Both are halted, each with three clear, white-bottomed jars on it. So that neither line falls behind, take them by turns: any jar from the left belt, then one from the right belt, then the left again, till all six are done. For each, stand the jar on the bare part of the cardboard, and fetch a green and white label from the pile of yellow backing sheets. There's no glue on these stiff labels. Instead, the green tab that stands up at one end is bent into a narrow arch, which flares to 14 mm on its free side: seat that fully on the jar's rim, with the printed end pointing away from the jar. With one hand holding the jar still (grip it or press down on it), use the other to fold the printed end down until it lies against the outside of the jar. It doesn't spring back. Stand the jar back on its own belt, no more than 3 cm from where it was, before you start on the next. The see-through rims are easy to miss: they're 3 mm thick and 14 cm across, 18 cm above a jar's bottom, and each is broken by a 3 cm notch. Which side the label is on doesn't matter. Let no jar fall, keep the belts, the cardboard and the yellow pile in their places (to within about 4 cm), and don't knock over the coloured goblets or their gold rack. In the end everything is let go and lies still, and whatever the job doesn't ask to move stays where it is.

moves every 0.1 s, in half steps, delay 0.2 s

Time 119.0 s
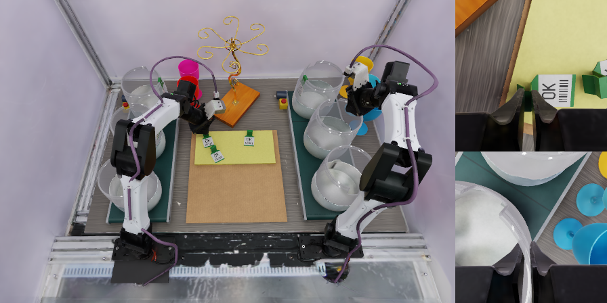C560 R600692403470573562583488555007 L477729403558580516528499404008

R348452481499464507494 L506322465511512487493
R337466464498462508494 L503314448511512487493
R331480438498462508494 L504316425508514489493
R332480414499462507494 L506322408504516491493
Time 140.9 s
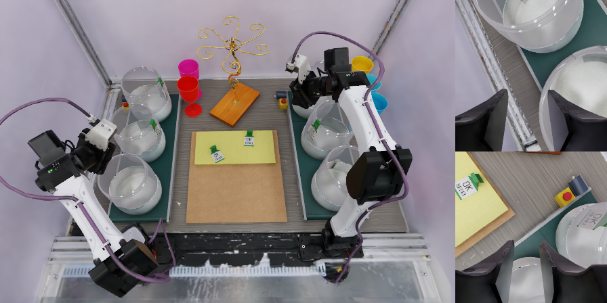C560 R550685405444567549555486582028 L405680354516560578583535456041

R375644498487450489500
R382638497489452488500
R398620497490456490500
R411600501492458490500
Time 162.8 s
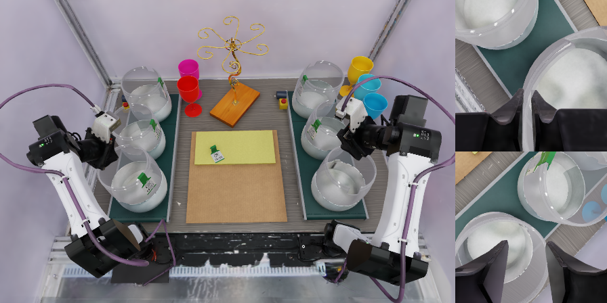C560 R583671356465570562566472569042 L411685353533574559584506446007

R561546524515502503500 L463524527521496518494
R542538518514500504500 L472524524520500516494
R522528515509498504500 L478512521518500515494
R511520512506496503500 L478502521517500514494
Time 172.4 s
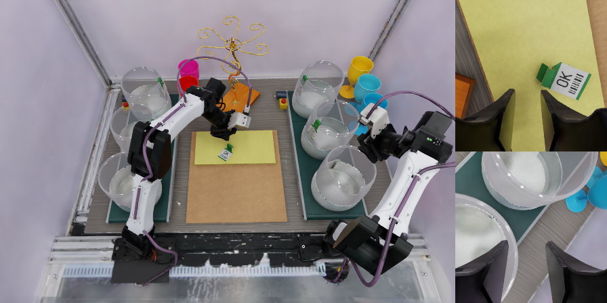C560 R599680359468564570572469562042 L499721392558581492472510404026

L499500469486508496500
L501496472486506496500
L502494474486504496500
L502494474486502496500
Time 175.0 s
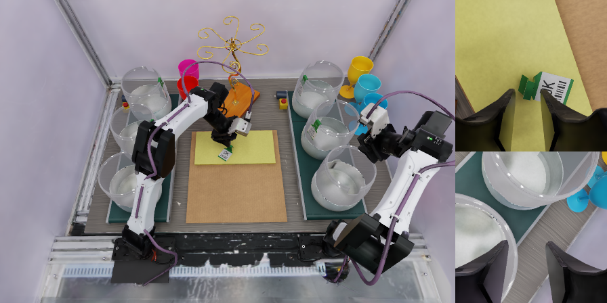C560 R599681360467565569573471562042 L500724386557580480464503407026

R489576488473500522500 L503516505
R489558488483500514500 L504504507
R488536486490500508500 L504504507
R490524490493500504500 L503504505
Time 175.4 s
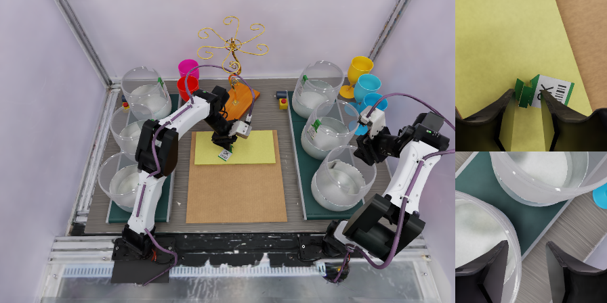C560 R599692360460569560575487565042 L500729386555580478464499407026

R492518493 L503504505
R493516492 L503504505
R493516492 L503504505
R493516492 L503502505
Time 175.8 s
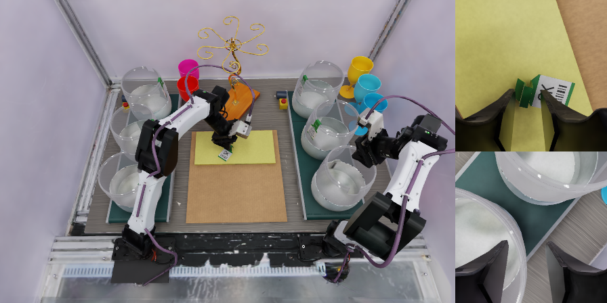C560 R599693360459570559575489565042 L500729386556580478464499407026

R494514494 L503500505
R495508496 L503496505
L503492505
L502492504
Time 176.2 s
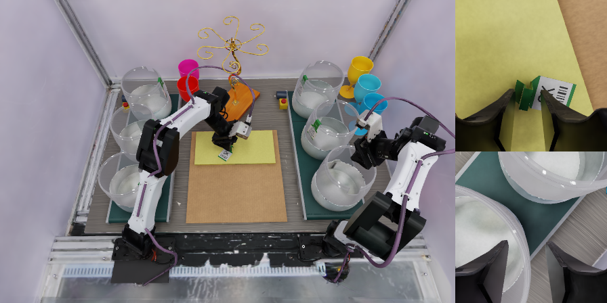C560 R598695359458570558575491565042 L500730386555580477464498407026

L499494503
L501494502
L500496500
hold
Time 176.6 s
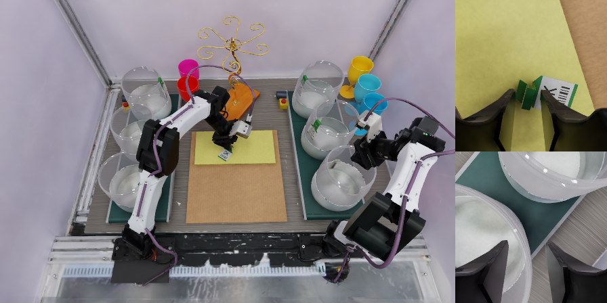C560 R598695359459570558575491565042 L500730386555580478464499407026

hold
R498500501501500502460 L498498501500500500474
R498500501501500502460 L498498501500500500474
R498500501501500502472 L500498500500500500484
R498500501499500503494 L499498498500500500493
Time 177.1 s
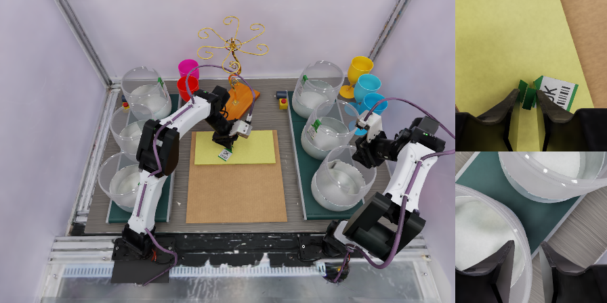C560 R598695359459570558576491565018 L500730387556580478464499407012

R498500501499500503494 L499498498500500500493
R498500501499500503494 L500498500500500500493
R487484493496494505494 L500482500504500498493
R476468486493488508494 L500464500507500496493
R458444494494482506494 L498446480509498495493
R443422504499478503494 L494426460509498495493
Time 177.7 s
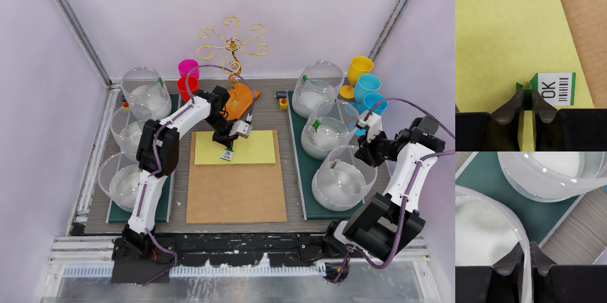C560 R598695358459571557575491565008 L500730387556580478464499407008

R413416516503474501494 L491410430509498495493
R393422518503474501494 L492406411506498494493
R366440514501472502494 L493414392503496496493
R348446510501472502494 L490426382
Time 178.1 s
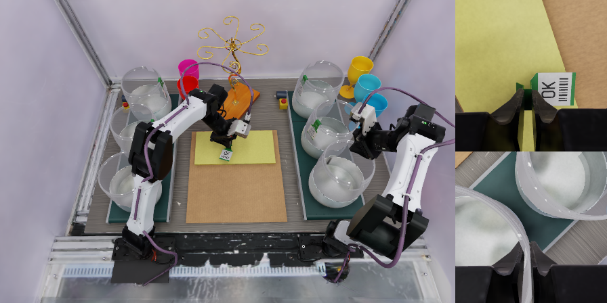C560 R590687361452571552566490575008 L499721381557580481465502406008

R338450509503470501494 L488432374496494500493
R338448516507470501494 L488432370494492501493
R336448526513470502494 L490432369492490502493
R331450533516470505494 L488434365490488503493
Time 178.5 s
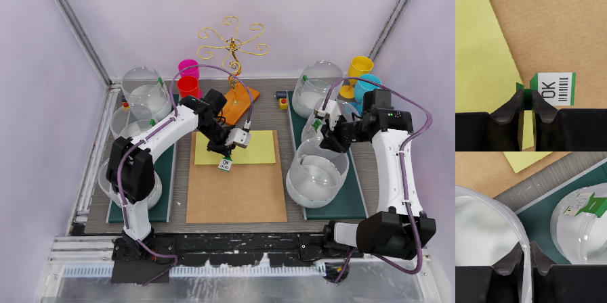C560 R564683361441572536546494588008 L499707363559578481466504406008

R331470538515470506494 L485438365489488506493
R333486541516470507494 L483444365486486508493
R349512537516470507494 L487448373486484508493
R363530534516472507494 L492454381485482510493
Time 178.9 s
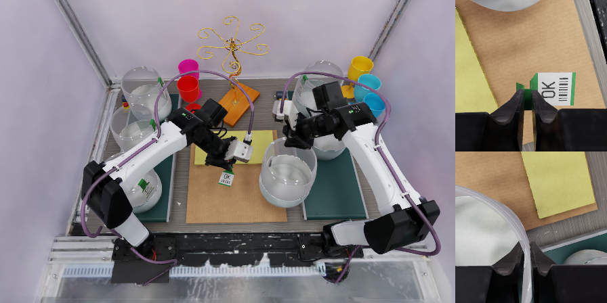C560 R536682360434572521524493597008 L500693344562576482467504406008

R393542529514474508494 L500460400485482510493
R414556522510478506494 L507464416488480511493
R443552520507484505494 L522466449490480508493
R459540520508486507494 L536458474495478503493
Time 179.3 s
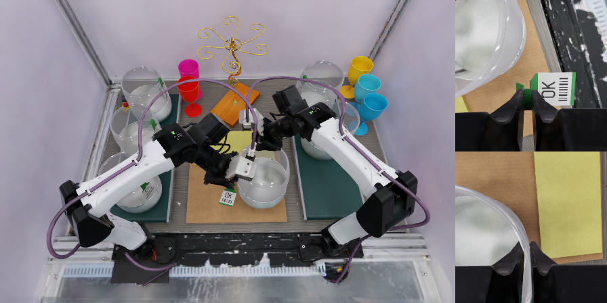C560 R517690361431572509506493600008 L501683325563575480469500405008

R470520521512490509494 L549466505499480498493
R477508520513492511494 L557484526502480499493
R480506513510494510494 L560516542503484501493
R484508509507494508494 L561532553506486499493
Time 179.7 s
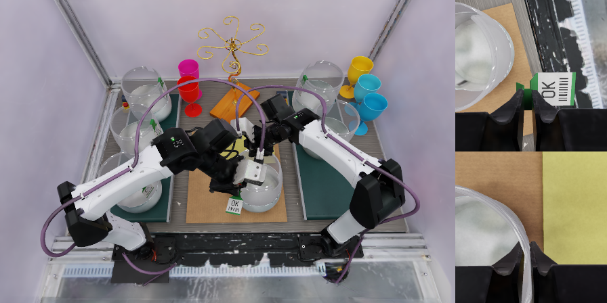C560 R513700361432574505501495600008 L506676319564574481476497403008

R484500509507494508494 L551532552509490495493
R484500509507494508494 L541526546511490494493
R484500509507494508494 L528516535511494494493
R484500509507494508494 L520516528507494496493
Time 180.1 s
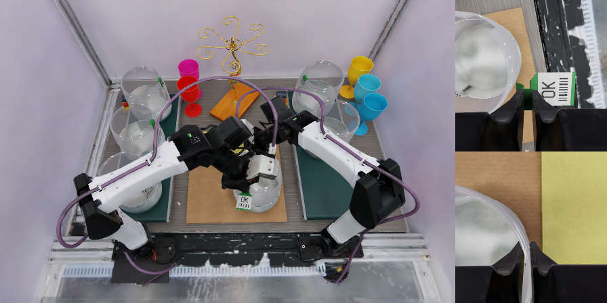C560 R513702362432573505501494600008 L512680323564575483480495402008

R484500509507494508494 L514518522506494499493
R484500509507494508494 L511518519504496500493
R486500508506496506494 L509520520504496500493
R488500507506496506494 L508520518
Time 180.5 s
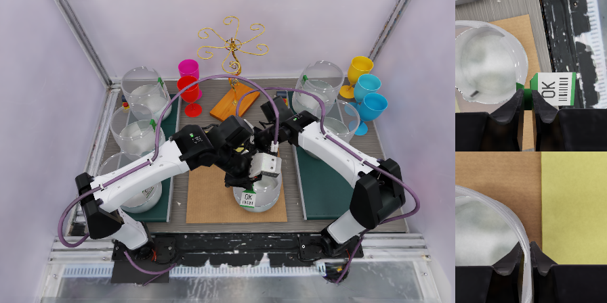C560 R513702362432573505501494600008 L514679324566574485481498402008

R488500507505496504494 L507520517
R489500506505496504494 L504516511
R492500507 L503508505
R492500507
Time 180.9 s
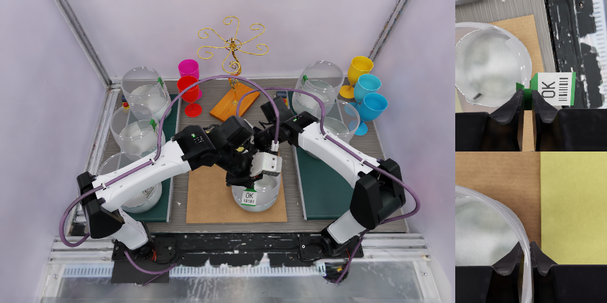C560 R512702362431572505500493600008 L515681326566574487482499402008

R494500506
R494500506
R494500506
R494500506
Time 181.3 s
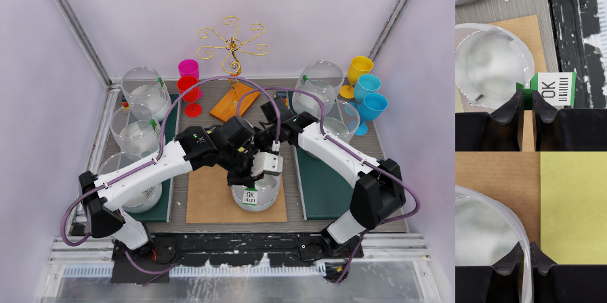C560 R512702362430571505500493600008 L515682327566574488483500402008

R496500505
R497500504
R496500502
R498502501
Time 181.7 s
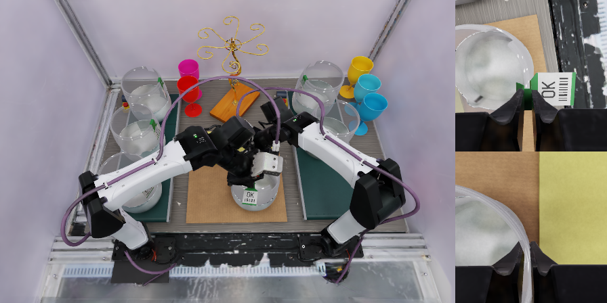C560 R511702362429571505499491600008 L515682327566574488483500402008

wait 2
R500500500 L500508500497500504493
R500498500 L503516501497500506493
L503526501496500509493
L504536503492500511493
L505542504492500514493
L503544505492498514493
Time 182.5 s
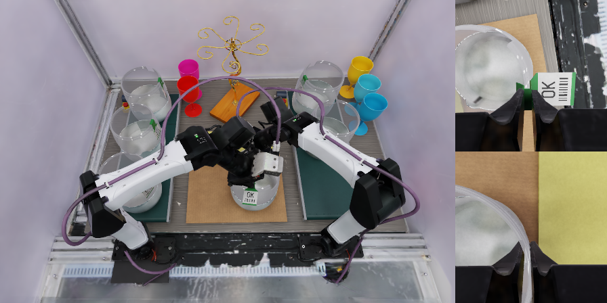C560 R511702362429570505499491600008 L516683327565575488483499402008

L503536505492498511493
L499530503494498510493
L498526501495500507493
L498528501494500510493
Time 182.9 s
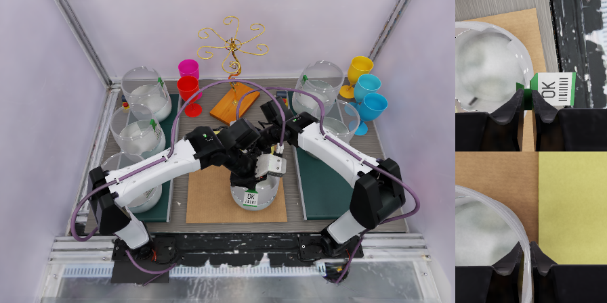C560 R511702362429570505499491600008 L516688328562577486483496402008

L498534501494500510493
L500534500494500510493
L498526501495498507493
L499518503497498506493
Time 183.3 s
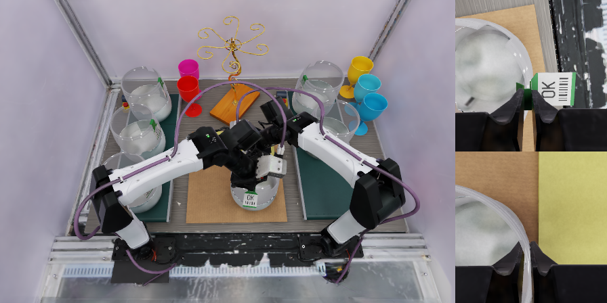C560 R511702362429570505499491600008 L516690327560579484483493402008

L501512502
L502510504
L502510504
L502510504
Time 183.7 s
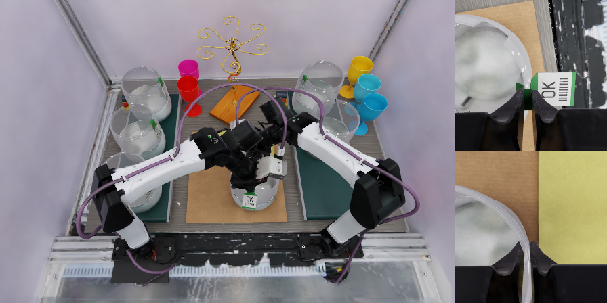C560 R511702362429571505499491600008 L516692327558580484483492402008

L501508502
hold
hold
hold
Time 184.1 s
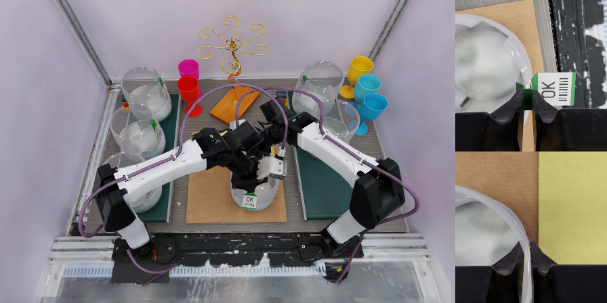C560 R511702362429571505499491600008 L516693327558580483483491402008

L501500502500500500540
L501500502500500500540
L501500502500500500540
L500496500500500500516
L500492500501500497512
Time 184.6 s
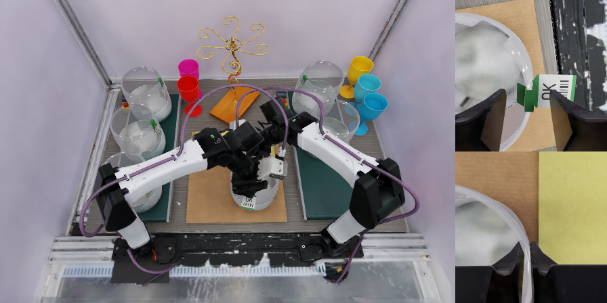C560 R511702362429571505499491600008 L516694328557581483484491402046

L500492500501500497506
L499492498
L499492498
L501492497
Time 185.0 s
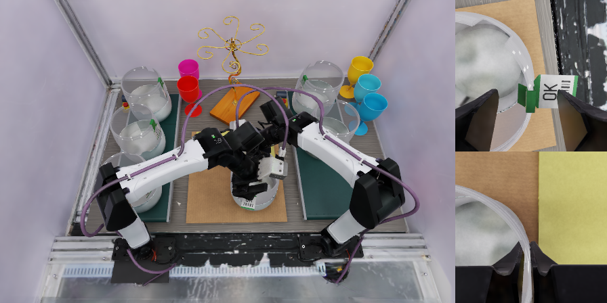C560 R511702362429571505499491600008 L516694328556581483484491402060

L501516490497502504500
L502538483494504510500
L501558486499504514500
L501578490503502519500
L501584497512500518500
L504574507522496515500
L502550517519496510494
L502530524513494507494
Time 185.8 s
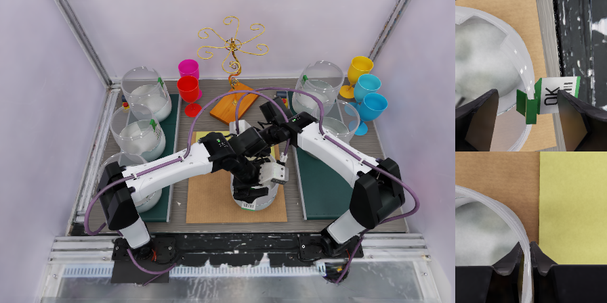C560 R511702362430571505498491600008 L516700327552584485484492402060

L500518521506496503495
L502518517506498503500
L502518517506498503500
L502516517506498503500
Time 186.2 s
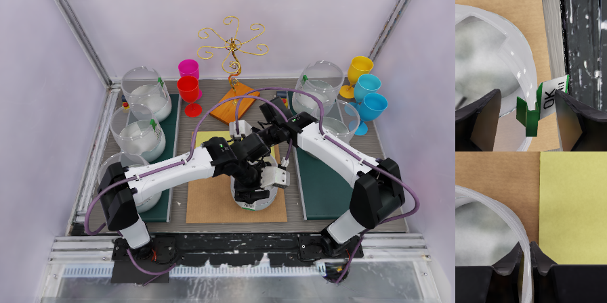C560 R511702362430571505498491600008 L516702327551585488485495401055

L502518517506498503500
L502516517506498503500
L502516517506498503500
L501516515506498503500
L503514514505498502500
L501510511
L501506506
L500504504
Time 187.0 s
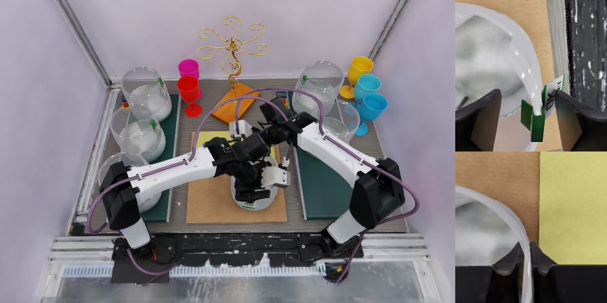C560 R511702362430571505498491600008 L517704328550586490486496401055

hold
hold
hold
hold
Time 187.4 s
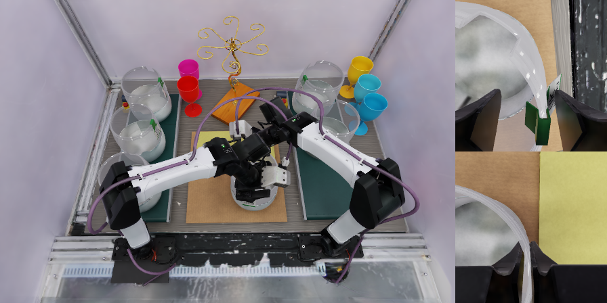C560 R511702362430571505498491600008 L517704329550586491487497401055

L499500498500502500460
L499500498500502500460
L499496498500502500469
R500502488 L504494503
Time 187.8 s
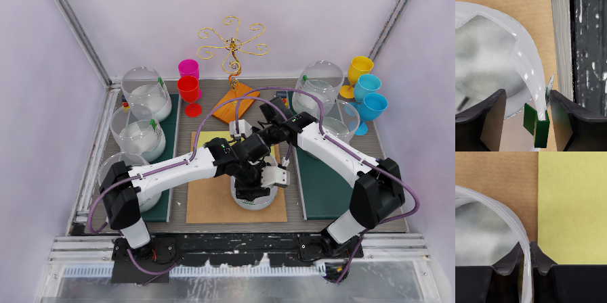C560 R511702363429571506499490599008 L517705329550586490487496401031

R499502489 L504494503
R499502489 L504494503
R499502489 L504494503502500499537
R499502489 L504494503502500499537
